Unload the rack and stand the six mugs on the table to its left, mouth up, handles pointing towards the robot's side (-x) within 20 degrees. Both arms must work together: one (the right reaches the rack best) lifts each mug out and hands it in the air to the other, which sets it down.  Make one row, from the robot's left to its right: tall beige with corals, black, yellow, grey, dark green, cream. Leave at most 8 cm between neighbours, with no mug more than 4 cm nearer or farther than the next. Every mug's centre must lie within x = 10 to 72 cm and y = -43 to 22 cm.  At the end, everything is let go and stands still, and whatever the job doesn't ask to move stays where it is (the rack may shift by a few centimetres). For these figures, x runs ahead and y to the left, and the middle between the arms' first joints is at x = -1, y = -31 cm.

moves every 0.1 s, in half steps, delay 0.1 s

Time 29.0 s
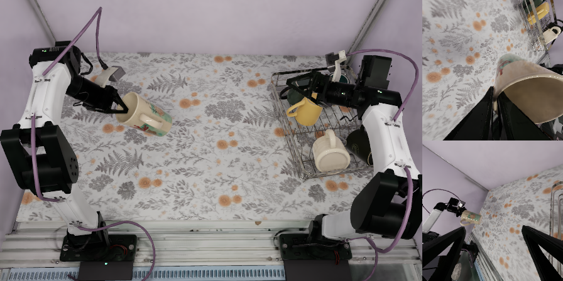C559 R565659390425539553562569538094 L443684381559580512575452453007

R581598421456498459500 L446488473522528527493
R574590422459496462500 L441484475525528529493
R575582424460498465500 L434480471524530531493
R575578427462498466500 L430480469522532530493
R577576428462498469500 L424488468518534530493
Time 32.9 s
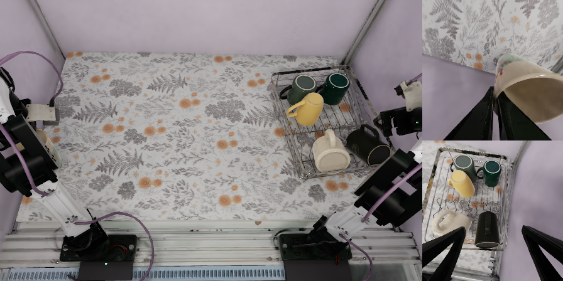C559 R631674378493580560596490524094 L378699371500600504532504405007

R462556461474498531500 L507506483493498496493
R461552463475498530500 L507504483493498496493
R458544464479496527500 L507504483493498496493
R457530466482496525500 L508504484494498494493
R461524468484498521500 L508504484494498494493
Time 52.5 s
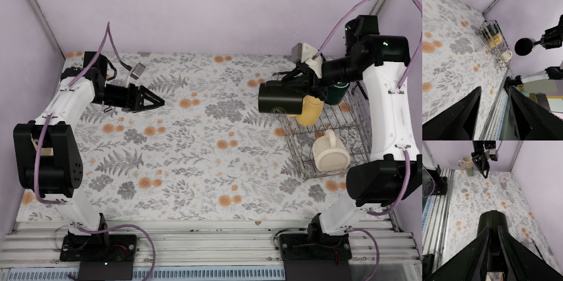C559 R546646380422559520512483598015 L473678386594533514535417456049

R405466504530460529490 L534460509511498467500
R396472503527460530490 L534458509512500470500
R393482504524460531490 L532460508512500473500
R397486506523462528490 L530462503511500474500
R402486504521464529490 L530462500512500477500
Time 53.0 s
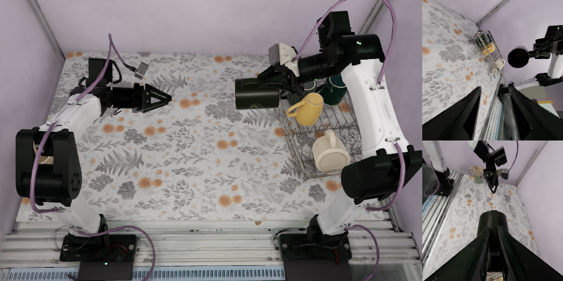C559 R530646380415552510495472596015 L478677388596519518525412459049

R416482505517470527490 L525458500514502478500
R428478502515474526490 L523458499515502481500
R437476498512476524490 L520462497516502483500
R451476494510480524490 L515470492513502489500
R456474493508482523490 L515476492511502488500
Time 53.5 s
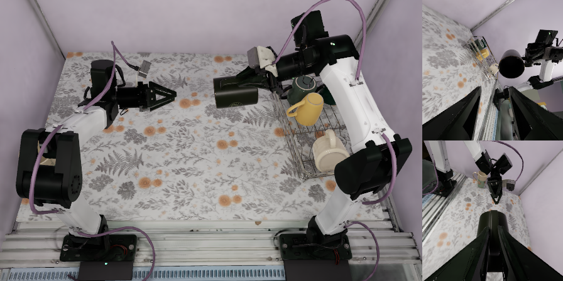C559 R520648382413549504486466593015 L481673390598509520517411458049

R459472492508484523490 L515482492510502490500
R459474492507484522490 L518488492508502489500
R457478491505482521490 L519492494507500490500
R457480491505482521490 L518498496506500489500
R459480492505482521490 L517500498506498489500
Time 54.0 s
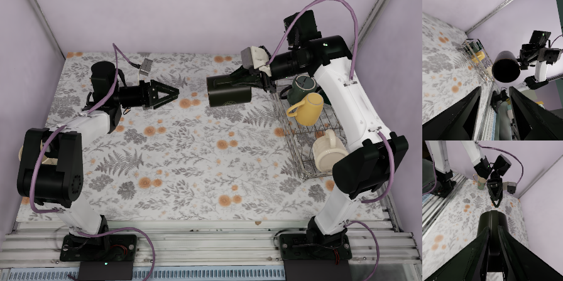C559 R516648383412547503484464592015 L484671389598503519512411457049

R464474490506484519490 L513500500505498491500
R470472488506486519490 L509498500506496494500
R475470487506486519490 L504496500506496497500
R479470489506488519490 L503500499505496498500
R479470489506488519490 L504502497505496498500
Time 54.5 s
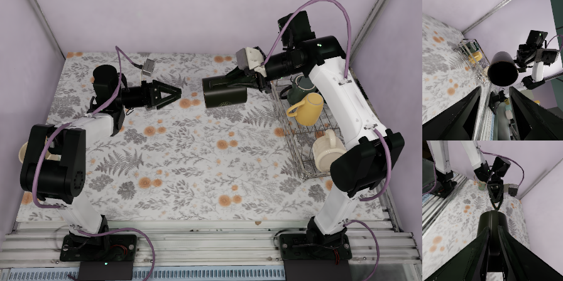C559 R515649383412547502483464592015 L485670389598500519509410457049

R479470489506488519490 L504504497505496498500
R480470487506486519490 L504504497505496498500
R480472487504486518490 L504504497505496498500
R481472485504486518490 L504506497
R481472485504486518490 L504506497
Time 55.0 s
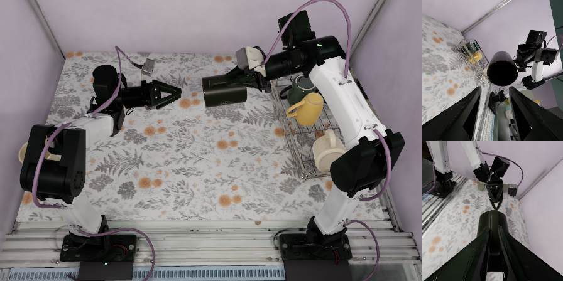C559 R514648383412547503483464592015 L485670389598500519508411456049

R481472485504486518490 L504506497
R481470485504486518490 L504506497
R481470485504486518490 L503506499
R482472486504488518490 L503506499
R482474488505488516490 L503506499
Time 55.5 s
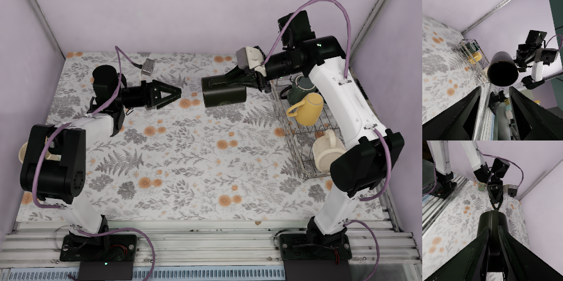C559 R514648383411546502483464592015 L485670389598500519508411456049

R483474489505488516490 L503506499
R484476487503488515490 L503506499
R484476487503488515490 L503506499
R484476487503490515490 L504504500
R484478487503490515490 L502500501
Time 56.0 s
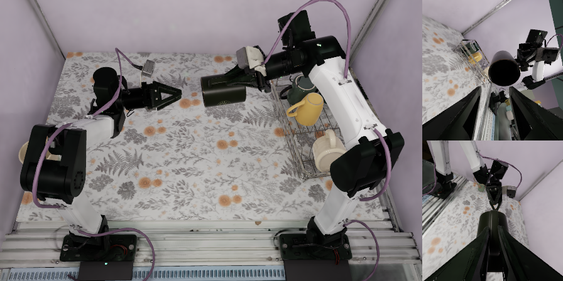C559 R514648383411545502483463591015 L485671389598499519508411455049

R484478487503490515490
R484478487503488515490
R485476485504488514490
R485476485504488514490
R485476485504490514490
R485476485504490514490
R485476485504490514490
R485476485504490514490
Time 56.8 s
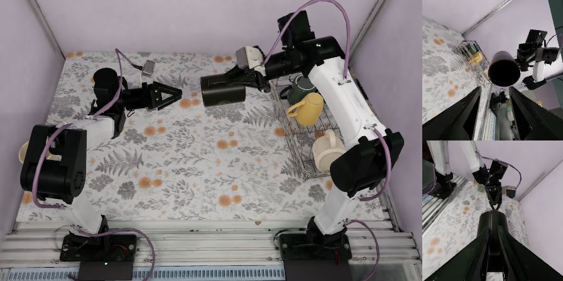C559 R514648383411545502483463591015 L485671389598499520509411454049

R487476486504490514490 L517498502498500499522
R487476486504490514490 L535498507496500498522
R487476486504490514490 L553498510496500495515
R487476486504490514490 L558496515496498495500
R487476486504490514490 L549488519498496495500
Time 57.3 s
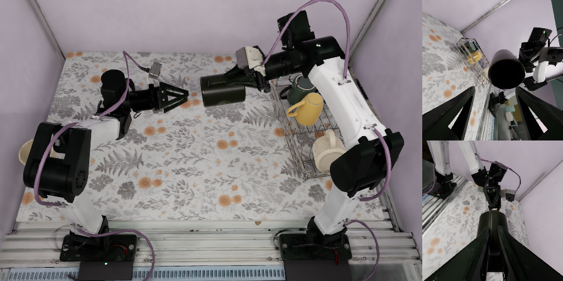C559 R514648383411545502483463591015 L492673388598499519507409459071

R487478486502490513490 L541478522503496495500
R489482487502492510490 L532472521507496495500
R494486490501494507490 L527476521507496495500
R497490494502496505490 L522478519506496497500
R500492496 L518478517506496497500
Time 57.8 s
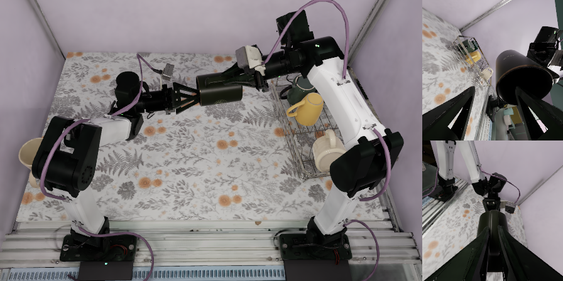C559 R512646382409541499481461590015 L499674390598499520507408461071

R500492496 L518478517508498498500
R500494496 L519478515508498498500
R500494496 L521480516508498498500
R500494496 L516480513508498498500
R500494496 L510478512508498498500
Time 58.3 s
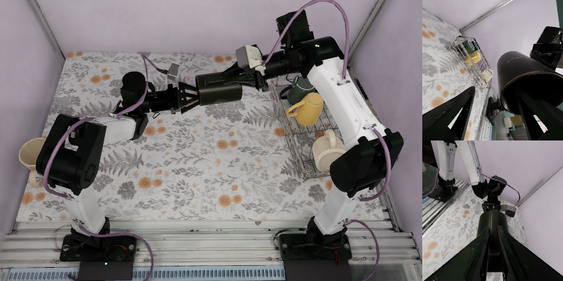C559 R512646382409540499481461590015 L502674391598499520507408461071

R500494496 L503476511508498498500
R500494496 L502474510508500498500
R502496496 L502474510508500498500
R502496496 L502476510508500498500
R502496496 L502476508508500498500
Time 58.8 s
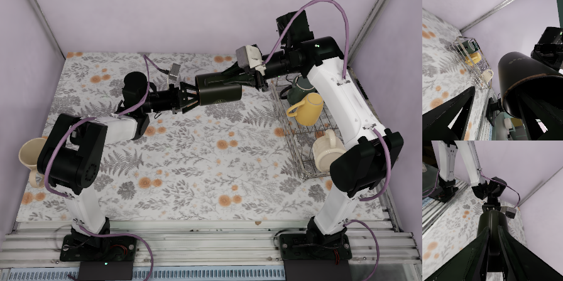C559 R512646382408540498481461590015 L502674391598499521507408461071

R502496496 L502476508508500498500
R501496498 L502476508508500498500
R501496498 L502476508508500498500
R501496498 L502476508508500498500
R502496496 L501480507507500499500
R504496497 L500488504
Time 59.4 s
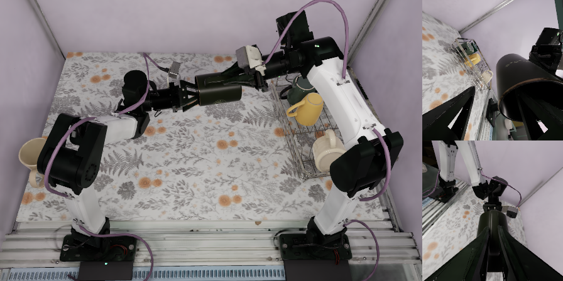C559 R512646382408540498481461590015 L503672392598497521506409458071

R502496496 L499496502
R502494496
R502494496
R504494497
R504494497
R502494496
R502494496
R502494496
R504494497
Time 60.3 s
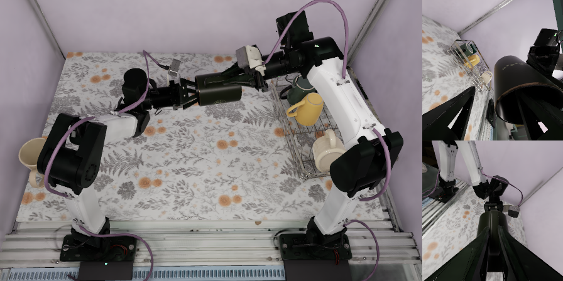C559 R512646382408540498481461590015 L503672392598497521506410458071

R504494497
R504494497
R502494496
R502494496
R502494496 L499492497501500498460
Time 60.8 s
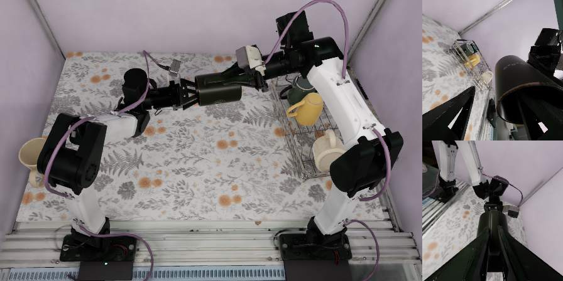C559 R512646382408540498481461590015 L503672392598498521507409458071

R502496496 L500486496501500498460
R504494497 L500486496501500498460
R502496496 L499486497501500498467
R502498496 L499486497501500498473
R502496496 L498492499498498499490
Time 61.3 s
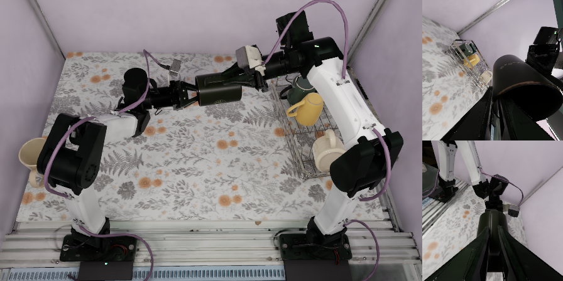C559 R512646382408540498482462591015 L503671392598497520507411455009

R502500496 L498490499492498498492
R502498496 L498490499492498498492
R502498496 L498490499492498498492
R502498496 L498490499492500498492
R503498495 L498490499492500498492
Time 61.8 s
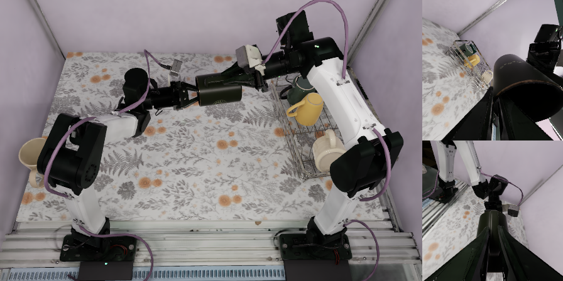C559 R512646382408540498482462591015 L503672392598498520507411454008

R503498495 L498490499492500498492
R503498495 L498488499492500498492
R503498495 L498488499491500495492
R501498494 L498488499491500495492
R503498495 L498488499491500495492
R502496496 L498488499491500495492
R502496496 L498488499491500495492
R500498496 L498488499493500496492
R502498496 L498488499493500496492
R502498496 L498488499493500496492
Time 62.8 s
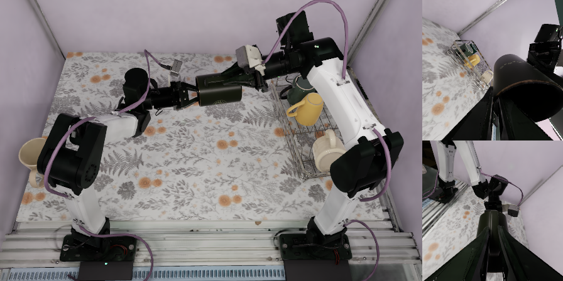C559 R512646382408540499482463591015 L503672392598498520507411454008

R502498496 L498488499493498496492
R502498496 L498488499493498496492
R502498496 L498490499493498496492
R502498496 L498488499493498496492
R502498496 L498488499493498496492
R502498496 L498490499493498496492
R502498496 L498490499493498496492
R502498496 L498490499493498496492
R502500496 L498490499493498496492
L497490501492498498492
L496492500492500498492
L496494500492500498492
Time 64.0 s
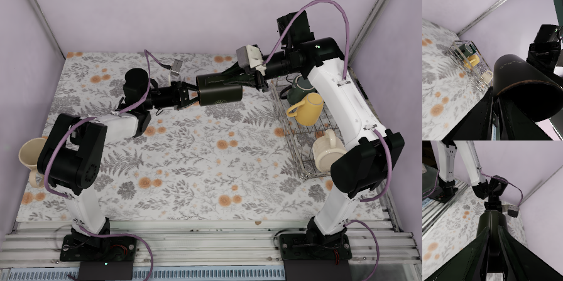C559 R512645382408539499482461590015 L504671392598497520507412454008

L496492500492500498492
R499502497500498500540 L496492500492500498492
R499502497500498500540 L496494500492500498492
R501504498496502498540 L496492500494498499493
R502516508486510492540 L495488502507498499493
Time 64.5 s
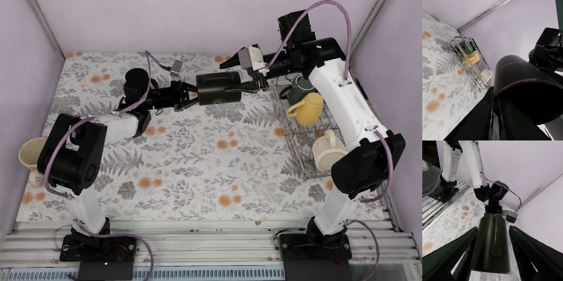C559 R512642379406535496478452585055 L504672391598498519506407464007

R502528517481514490538 L495486502514498499493
R502534522477514488522 L495482502519498499493
R502536522477516488500 L495482502522498501493
R502536522475516487500 L495482502522498501493
R501538523475516487500 L495482502525498500493
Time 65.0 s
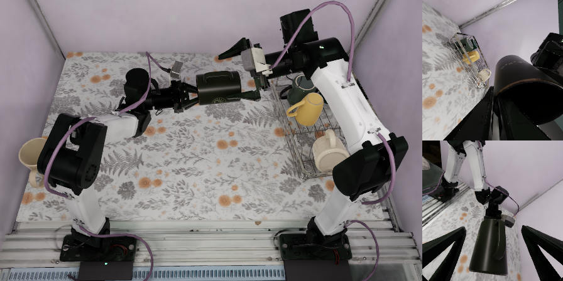C559 R512641379406534495478450584092 L504673391598499519506405468007

R501538523475516487500 L495480502525498500493
R502538522475518487500 L495480502525498500493
R501538523474518486500 L496480500525498500493
R516536525474518486500 L475484496528500508493
R531534526474518486500 L455488492529502513493
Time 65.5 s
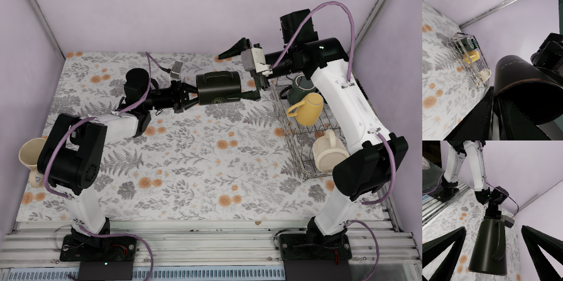C559 R512641379406534495477449583092 L504673391598500519506405468007

R547540530472520485500 L443490488532506524493
R558544536470524484500 L441488480537512533493
R567552540466528484500 L454490471538518539493
R570558540464530483500 L462494466537524540493
R578568542459536483500 L461506459532528542493
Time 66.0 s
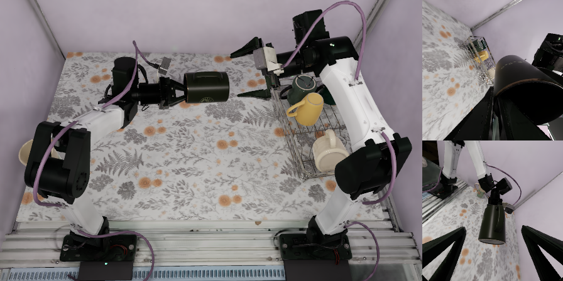C559 R521642382406535501482450585092 L493673393596516522523410463007

R582578542456540481500 L457518454527532542493
R561574530456532481500 L469516456522528530493
R561570530456534481500 L465522456521530534493
R563574531456538481500 L462532457517532536493
R574584540452544479500 L451532460518536543493
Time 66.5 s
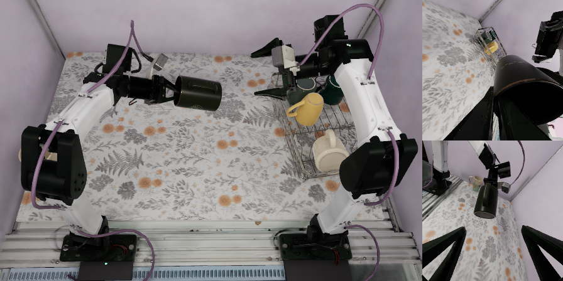C559 R532647387407537509492456590092 L486674389591538515541422453007

R583590544449550477500 L444530461517540545493
R584586547450552475500 L441534453514542546493
R580586545450552475500 L442536447510544544493
R581586543449554477500 L443534442509546543493
R581586543451554478500 L442530444508548540493
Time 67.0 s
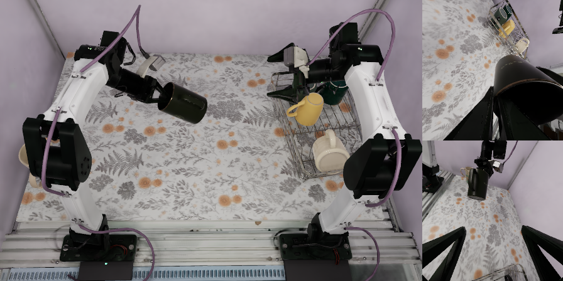C559 R544654392412543521506467594092 L474678387575565507556442440007

R584586543450556480500 L441528448514548537493
R584586543450556480500 L442528451519548533493
R585586541450556480500 L440530452521548532493
R587588542450558480500 L439524454524550531493
R588592543449558482500 L433522451525552529493
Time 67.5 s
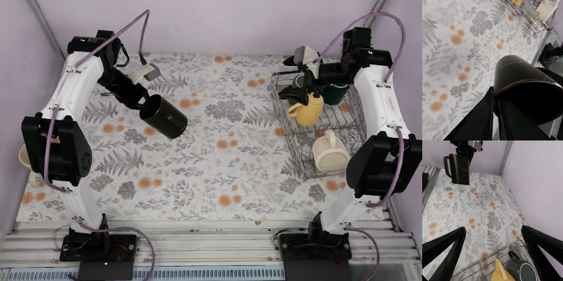C559 R556660398420551533523476594092 L461683385556583503556465425007

R590598544449558482500 L430522444522554530493
R594602546448560483500 L423524441521558529493
R595610546446560482500 L418528440515560531493
R597618547444560486500 L417532440510562528493
R600622547446558487500 L417536440505564528493
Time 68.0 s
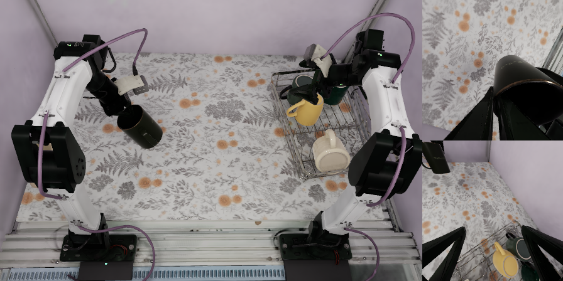C559 R567666403431559542541483590092 L445687381537593506544489411007

R586608539452552488500 L437530444500556521493
R581602534454548489500 L438530442495556518493
R578596533456546490500 L435530443492556516493
R576596532457546491500 L436532441490554515494
R580594534460544490500 L431538438491552518494
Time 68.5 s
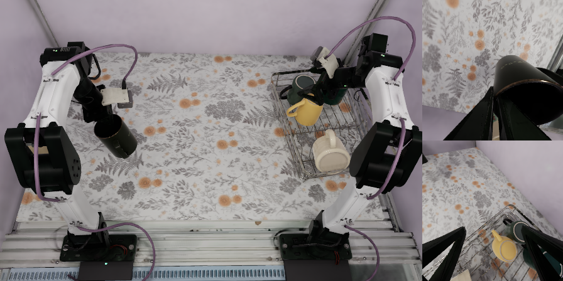C559 R577676408439565544552492585092 L430692378523597503526497403007

R578584533464544490500 L431544438494554520494
R573578530466540491500 L437540444498552517494
R569576528468538492500 L442538451500548516493
R563572527468534492500 L453534461501544514493
R557570524470532493500 L463534464500540513494
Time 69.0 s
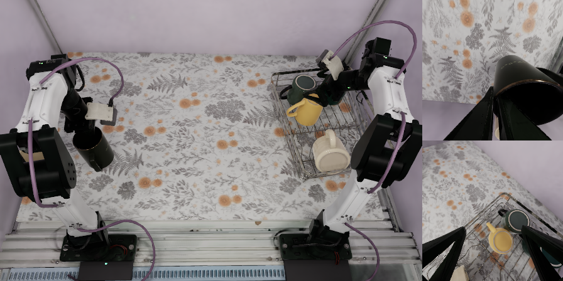C559 R584682412443568546558494581092 L417699373511599502511501401007

R552566521472532492500 L471532466499536511494
R547562514472530494500 L480524469496532507494
R544562512472530494500 L487522470494528506494
R542566511472528494500 L491520470494526503494
R540568510472528494500 L494524469494526503494
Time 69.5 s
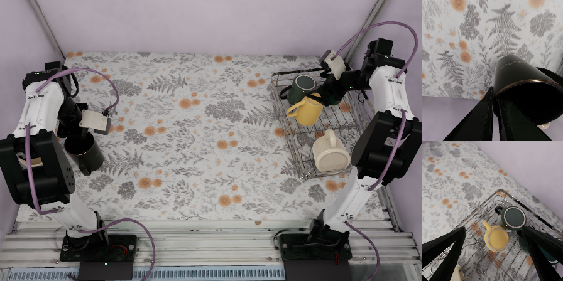C559 R586683413445569547560494580092 L412703373504600506504506400007

R540570510471528496500 L493524467492524502494
R541572508469528495500 L492524468491524504494
R539576507469528495500 L494522469491524504494
R538576505468526496500 L496520469489524503494
R537570504471526496500 L499516468490522502494
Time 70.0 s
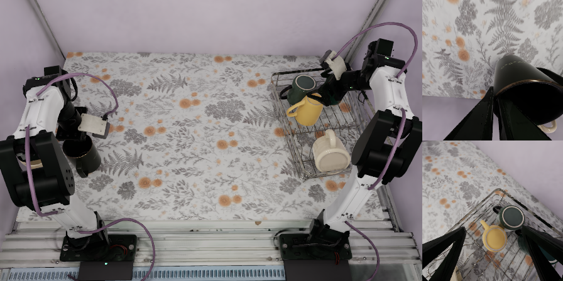C559 R587684414445569548560493580092 L410706372501600507501507400007

R535570503469526495500 L502510467489522499494
R535568503469526495500 L505510466489520499494
R531568501468526496500 L506508467488520498494
R531568501468526496500 L506510467488520498494
R531568501468526496500 L507510465488520498494
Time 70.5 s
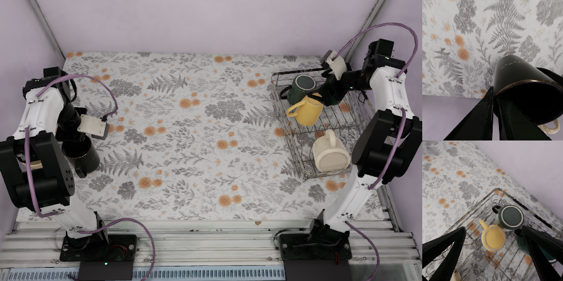C559 R588684415445569548561493579092 L410706372501600508500508400007

R531568501468526496500 L507510465488520498494
R533568502468526496500 L507510465488520498494
R531562501471524496500 L507510465486520497494
R526544498477522497500 L507510465486520497494
R522524498482520495500 L507508470488518498494
R520518497484520496500 L507508470488516498494
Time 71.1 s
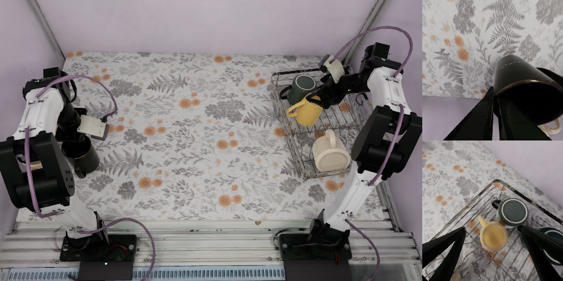C559 R589690415447572545563498578092 L410706372501600508499508400007

R520518497484520496500 L507508470488516498494
R518518496484518496500 L507508470488516498494
R518518496486518497500 L507508470488516498494
R518516496486518497500 L507508470488516498494
R518516496486518497500 L507508470488516498494
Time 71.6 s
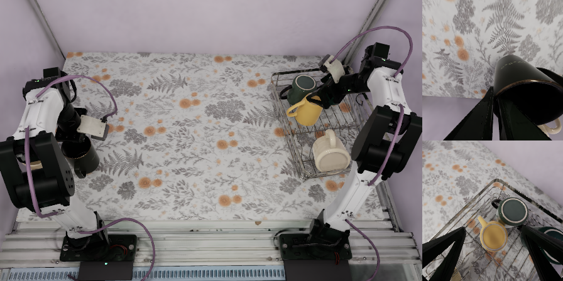C559 R589690415447572545563498578092 L410706372501600508498508400007

R518516496486518497500 L508506472489514499494
R518516496486518497500 L504504480492510498494
R518516496486518497500 L501500489496508500494
R515516497486516497500 L500500496
R513512498489514499500
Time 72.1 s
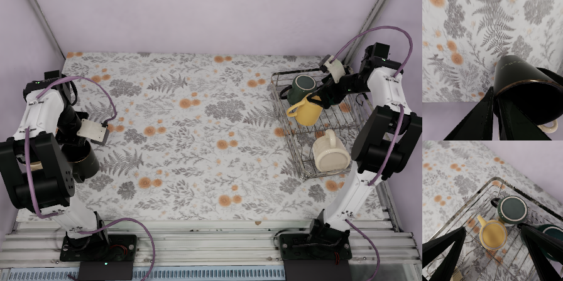C559 R591691415450574545566499575092 L411707369502600503493504400007

R506510497491510500500
R504508497493506501500
R504506497495504502500
R501506498495504502500
R501506498
